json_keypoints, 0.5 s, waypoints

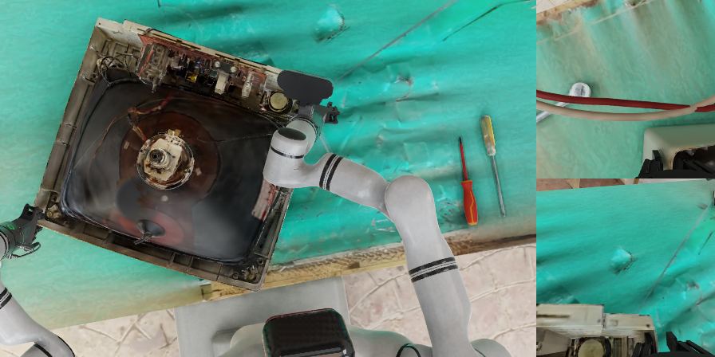R 475 -155 118, 36 -37 -86, -42 -88 21, 23. L 326 443 100, 19 -13 -97, 88 -41 22, 20. Camera 253 97 1449, 7 -9 -99, -15 -99 8
{"right": {"points": [431.8, -110.1, 221.1, 483.7, -136.2, 114.0, 465.8, -173.9, 123.0]}, "left": {"points": [303.5, 458.5, 216.5, 343.8, 435.0, 104.1, 308.6, 451.4, 95.2]}}

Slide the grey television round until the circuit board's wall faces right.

{"right": {"points": [426.1, -126.8, 220.1, 471.9, -161.7, 113.2, 455.1, -193.7, 123.0]}, "left": {"points": [324.1, 450.1, 225.5, 370.2, 423.8, 116.3, 338.3, 439.6, 105.3]}}
